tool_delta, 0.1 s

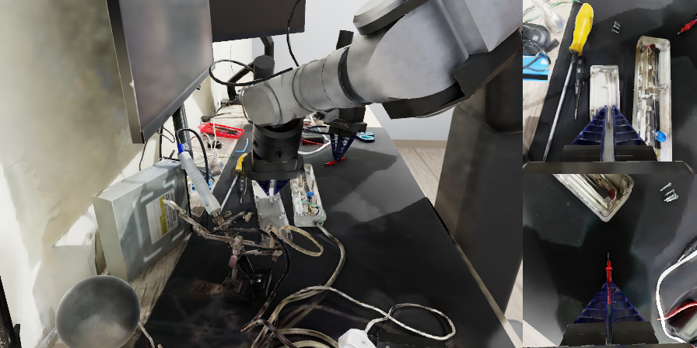R 199 392 981, -19 96 -18, -67 0 74, 6. L 19 386 775, -4 84 54, 100 0 8, 13. Camera 406, 0 41 91, 100 1 0

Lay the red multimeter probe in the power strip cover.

R509499476501500495494 L498500478502500497501
